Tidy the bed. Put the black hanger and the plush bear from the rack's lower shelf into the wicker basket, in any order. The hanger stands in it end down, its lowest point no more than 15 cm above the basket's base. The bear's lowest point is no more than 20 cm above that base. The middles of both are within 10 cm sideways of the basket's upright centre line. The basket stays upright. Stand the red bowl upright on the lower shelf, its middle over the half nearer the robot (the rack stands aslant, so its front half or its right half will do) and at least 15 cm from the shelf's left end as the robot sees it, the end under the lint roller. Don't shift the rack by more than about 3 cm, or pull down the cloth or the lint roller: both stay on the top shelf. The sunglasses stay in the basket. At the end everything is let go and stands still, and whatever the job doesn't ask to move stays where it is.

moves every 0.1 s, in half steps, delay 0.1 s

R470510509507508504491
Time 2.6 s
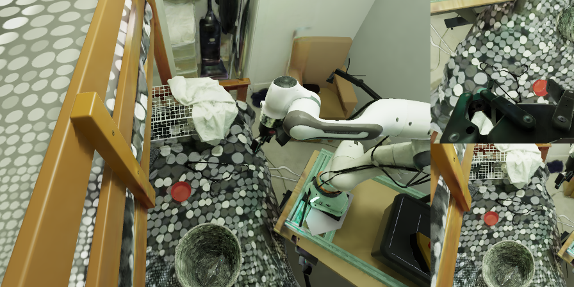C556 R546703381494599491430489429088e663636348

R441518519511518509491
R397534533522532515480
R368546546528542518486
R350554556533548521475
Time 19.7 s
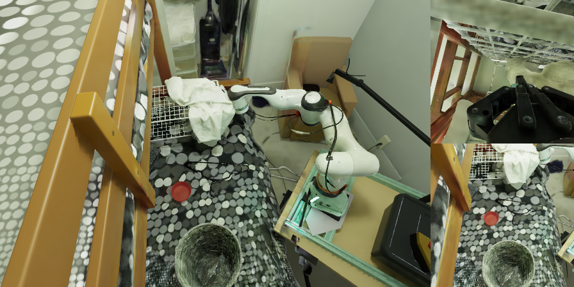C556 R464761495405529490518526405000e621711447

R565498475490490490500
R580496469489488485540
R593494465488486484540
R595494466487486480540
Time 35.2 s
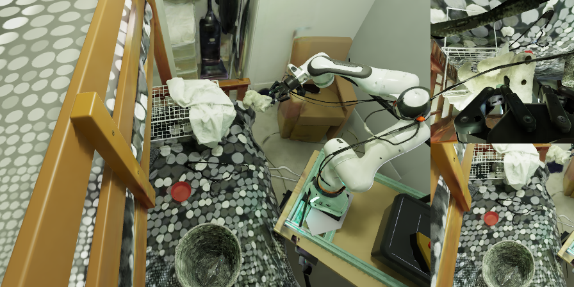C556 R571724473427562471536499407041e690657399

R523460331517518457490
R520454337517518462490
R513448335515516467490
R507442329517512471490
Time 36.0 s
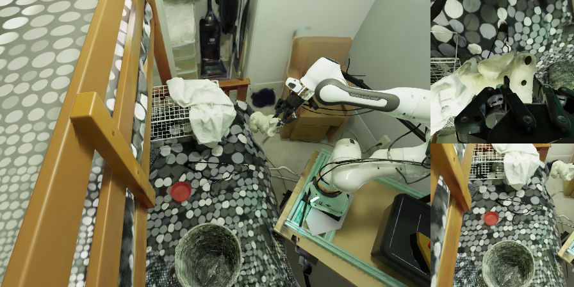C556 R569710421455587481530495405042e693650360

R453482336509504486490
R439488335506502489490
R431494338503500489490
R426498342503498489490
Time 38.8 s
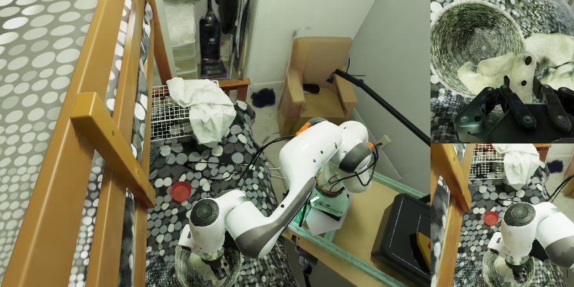C556 R496712268507597475548475416042e592647351

R489468502503504506490
R490472501503504506490
R493478501503504506490
R496486501
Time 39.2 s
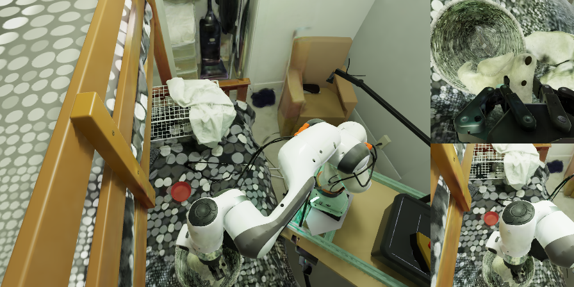C556 R495710267505597475548476416042e591647351

R498496504
R500500506
R503502506
R501502504
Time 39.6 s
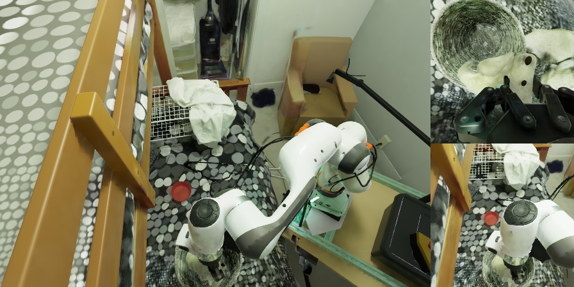C556 R494708267504597476547477415042e591647351

R503502503
R504502502
R504502502
R504502502
R504502502
R503502503
hold
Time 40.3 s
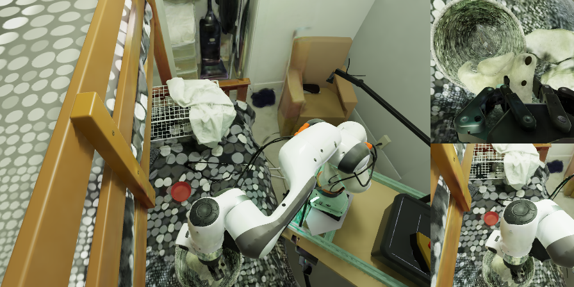C556 R494708267504597476547477415042e591647351

hold
hold
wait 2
R501530499
R501562499
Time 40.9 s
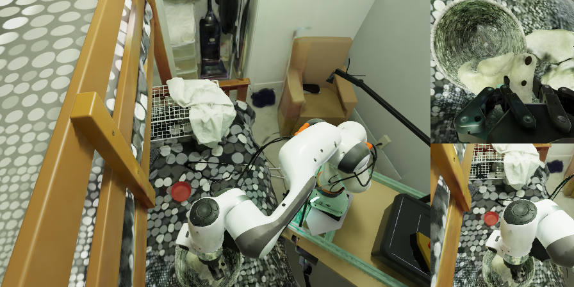C556 R494709268504597476547477415042e591647351

R500612497497500500490
R497648497
R494670497
R493680496496498498490
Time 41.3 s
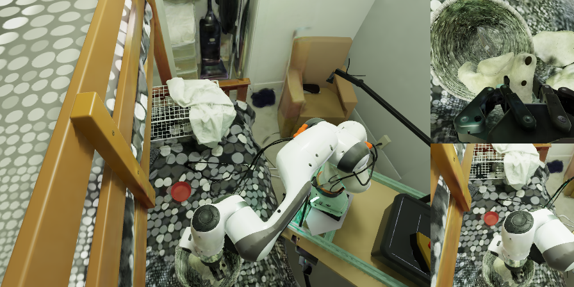C556 R495723268505597477547477414042e591648352

R490678493
R489672491
R485652487
R485632484
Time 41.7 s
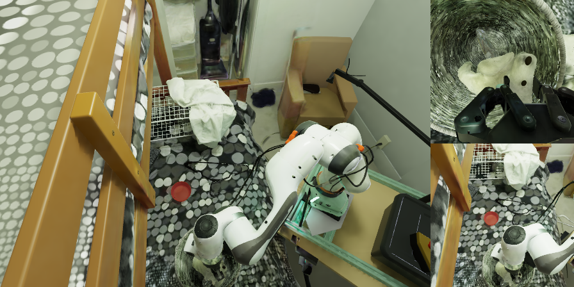C556 R496749268507597476546475415042e586652351

R484606480
R482588478
R482578478
R482576478
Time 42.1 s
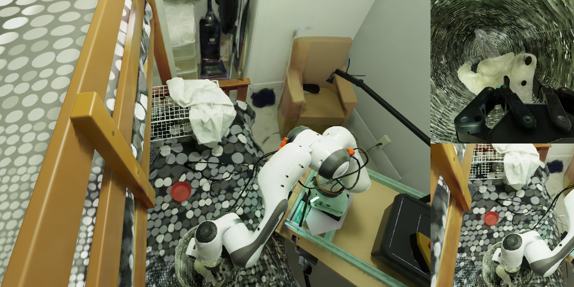C556 R496765267507596475546474415042e581657350

R484558482
R484540485
R483524488498500504524
R488520487500500503524
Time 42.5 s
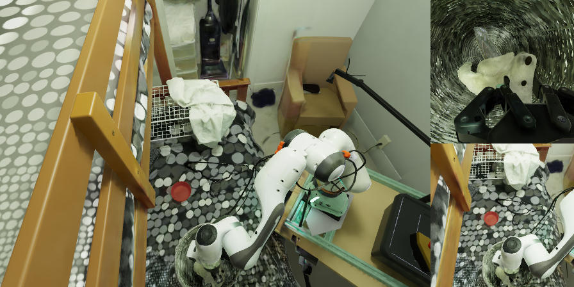C556 R496771266507596475546475415042e579660349

R488520487500500503524
R488520487500500503517
R489516488500500503507
R489510491
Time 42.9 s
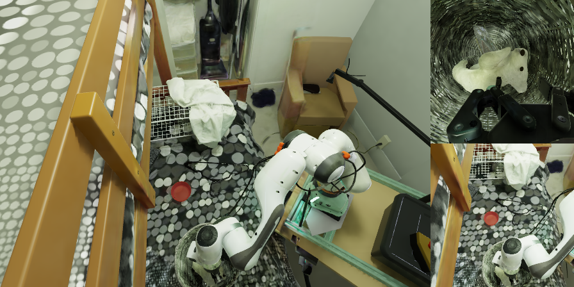C556 R496773266506597475546475415066e578660348

R489502494
R489498497
R493496498
hold
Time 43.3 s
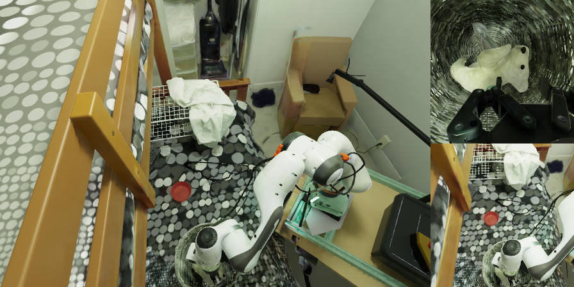C556 R494774265505597474547475415065e578662347

hold
R504500502
R504500502
R504500502
R504500502
R504500502
R504500502
R504500502
hold
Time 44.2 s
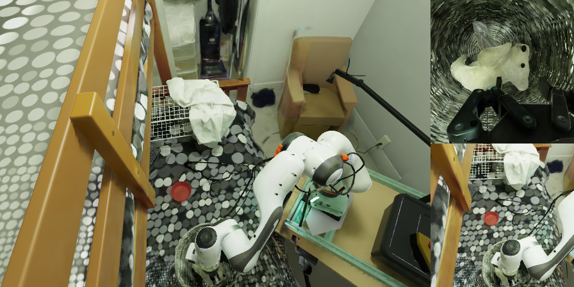C556 R494774265505597474547475415065e578662347

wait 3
R501466504
R503434509
R502380514
R506338521
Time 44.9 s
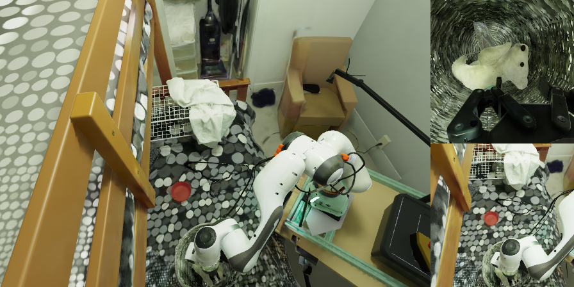C556 R494770265505597475547476415065e579660348

R510310526
R513302529
R511314547500504497500
R506330562500508497500
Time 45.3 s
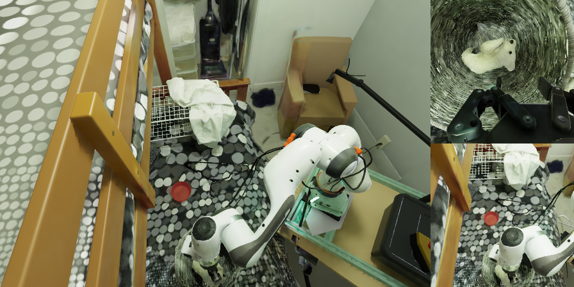C556 R493744268504597476547477415065e586652350

R494384604506522497493
R481434638511532498493
R475480666516542496490
R473508679520546495495
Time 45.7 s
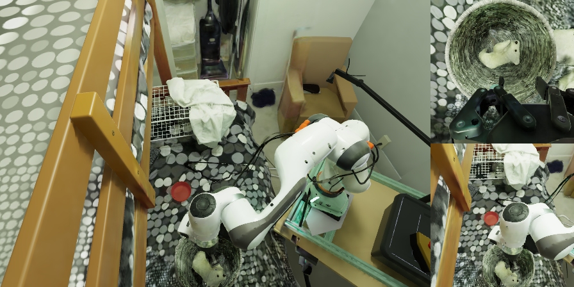C556 R490725282503598480540480410057e593646354

R475526685521548496491
R477530683523546498495
R481540679523546498493
R483546675520546498500
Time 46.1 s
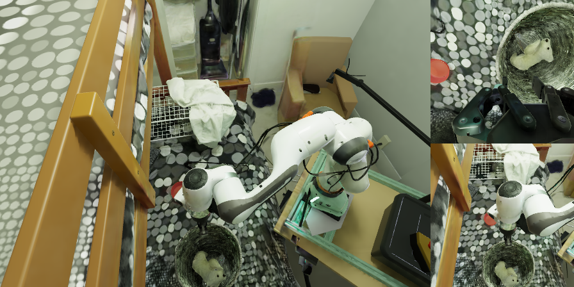C556 R484728309501599489519488402047e594644359

R486560669517544498494
R483572664514542498500
R481590652511540500500
R475606643508538500500
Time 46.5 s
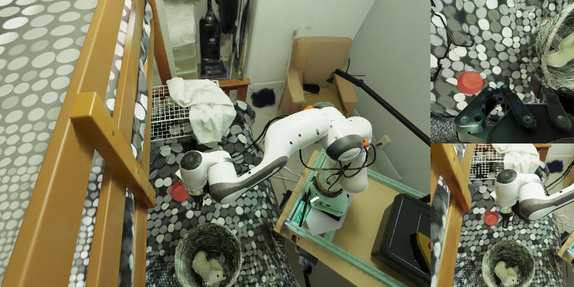C556 R480736335503600497498497400041e592645363

R473624632506534500500
R472634625503532500500
R470640621501532499500
R469640619500532500500
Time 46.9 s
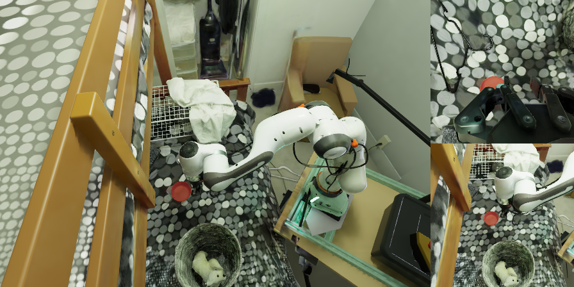C556 R477753356505600499482500402041e587649368

R468638618500532500500
R465636615499532501500
R459632615497530500500e436582554
R455632613497530500500e433594557
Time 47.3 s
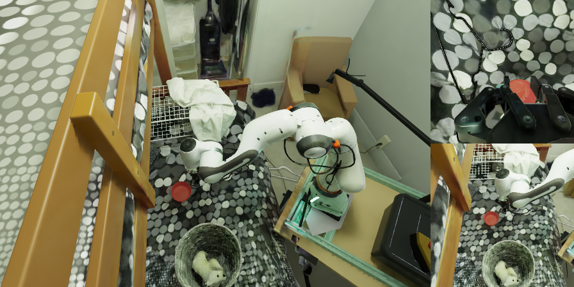C556 R475773374508600499469502405041e579657373

R446626621496528501500
R436620628497524503500
R429604626498518504500
R425590625498512504500
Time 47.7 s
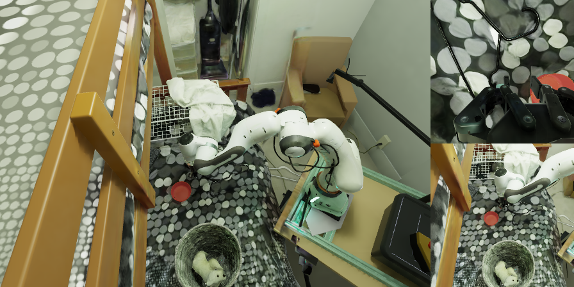C556 R472791393510599497458502409041e571670381

R431568602498506504500
R441552583
R457532551
R469518526
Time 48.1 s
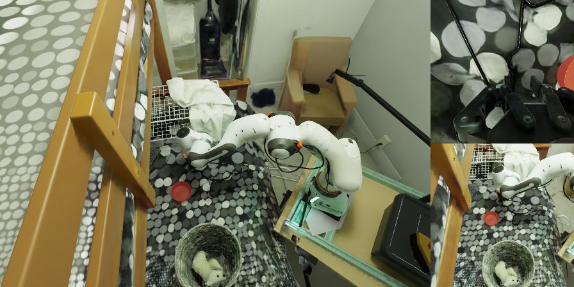C556 R464800408509600497455501411041e565683387

R480510511
R487504504
R491504503
R494504503
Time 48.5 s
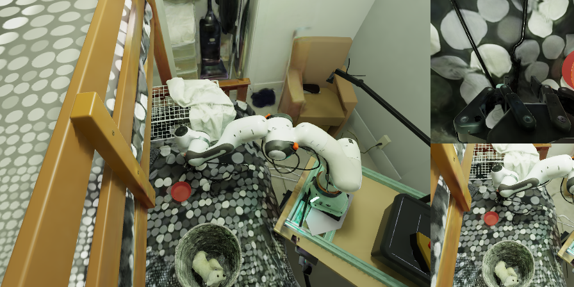C556 R462801410508600497455501411041e564688388

R496506501
R497506500
hold
hold
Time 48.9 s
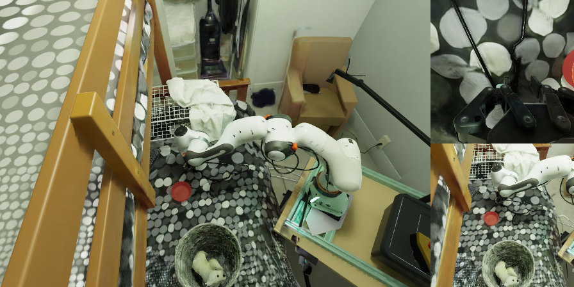C556 R461802411508600497455501411041e564689388

hold
hold
hold
hold
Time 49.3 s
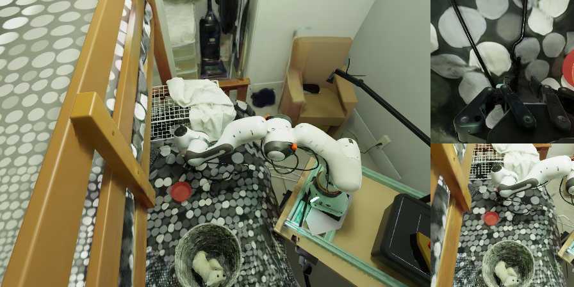C556 R461802411508600497455501411041e563690388

hold
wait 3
R503522497
R503544497
R503558497
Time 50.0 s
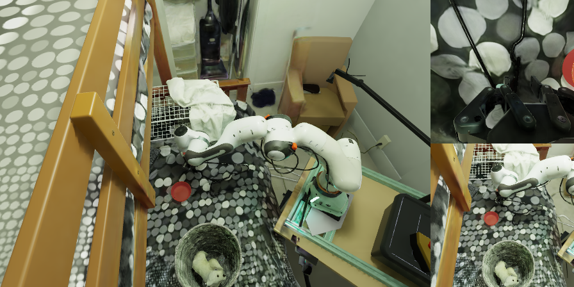C556 R461803411508600496455500411041e563690389

R499564499
R490558501
R484550504
R481534504503500506500
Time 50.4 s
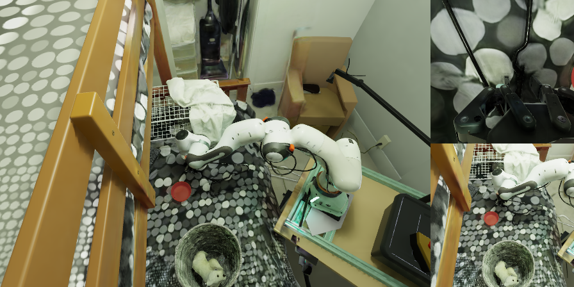C556 R463811410511599495455501411041e563694389

R481520504503500506500
R500500500500500500500
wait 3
R491500503500500503500
R483500505503500506500
R483500505503500506460
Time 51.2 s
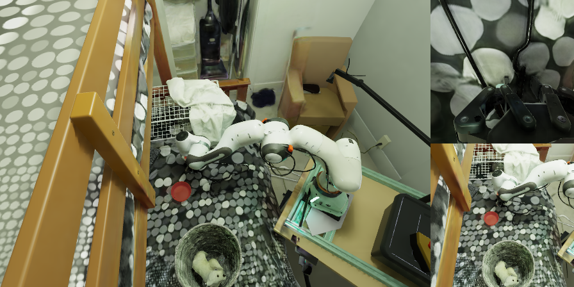C556 R463813410510599495455500411042e562696389

R484500504503500506460
R487502504503500506462
R489504502501500504473
R489504502501500504482
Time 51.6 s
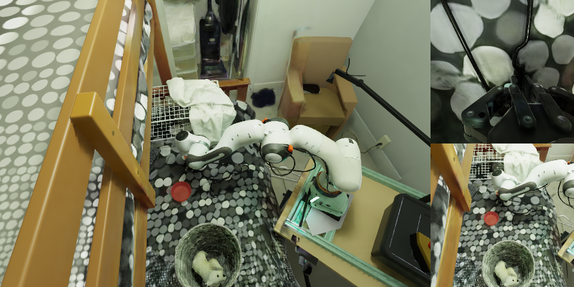C556 R463812410510599495455500411014e562696389

R489504502501500504490
R489504502501500504490
R490506501501500504490
R493506501
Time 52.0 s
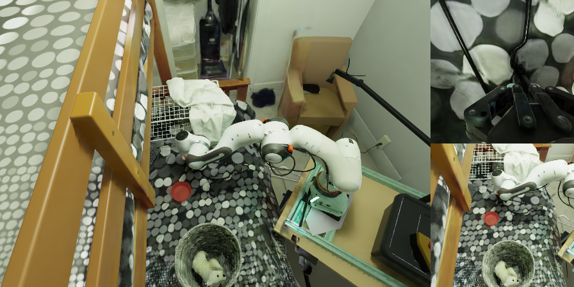C556 R462812410509600496455500411010e562696389

R496504501
R499504501
R500504500
R500504500
R500504500
R500504500
R500504500
R500504500
R500504500
R501504499
R501504499
R503482492
R505460485
R511422471
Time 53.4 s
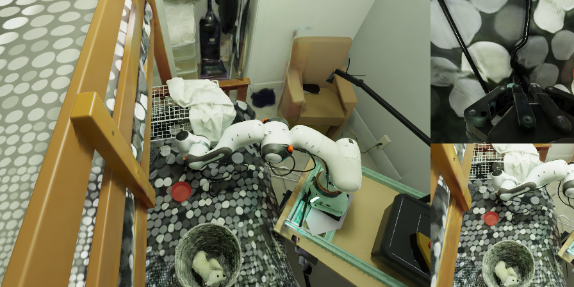C556 R461812410507600496455500411010e562695389

R519384455
R535348432497498503490
R554326411496496507490
R571316398492494512490
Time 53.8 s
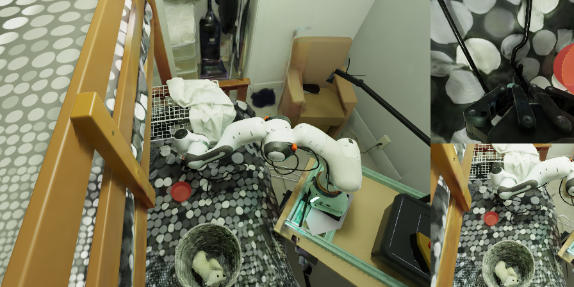C556 R458804406504600495456498410010e563690388

R586316393490492515490
R591314398487488521490
R591314407484484526490
R588314421482480533490
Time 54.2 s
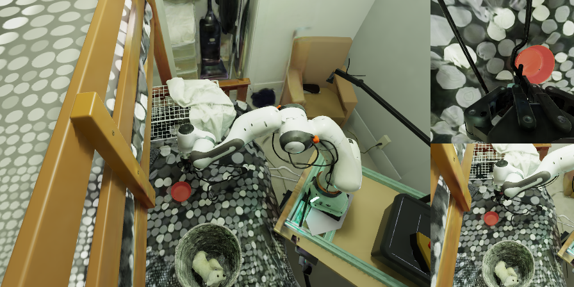C556 R458776389491599489462486408010e574666384

R584314432480476538490
R583316436480476540490
R579320438482476542490
R577324430484476542490
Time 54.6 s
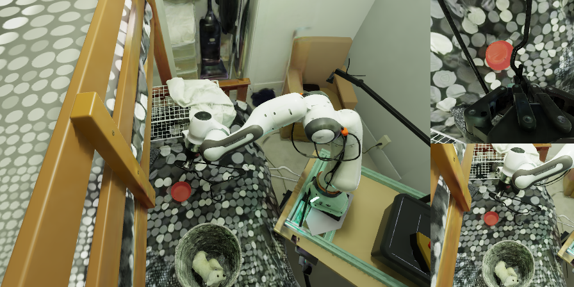C556 R461748378471592474478468408010e590648382

R575330425486476541490
R572336416487476539490
R571340412487476539490
R573346405487478539490
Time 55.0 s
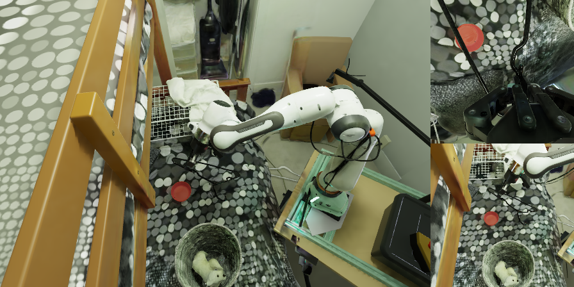C556 R464722366454580460498455411010e606637376

R573350399486478538490
R577354392486478535490
R576356388486476535490
R575356381486476535490
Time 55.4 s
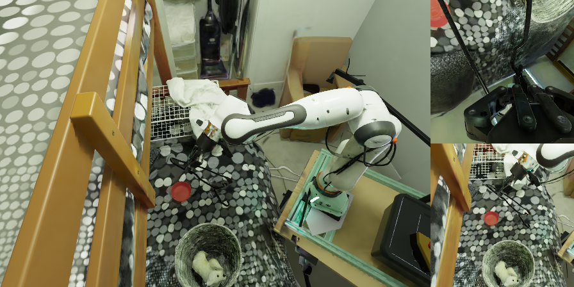C556 R468698351443564449518449416010e619632368

R572358378486476535490
R572358378485478536490
R571358382485478536490
R571362379485476536490
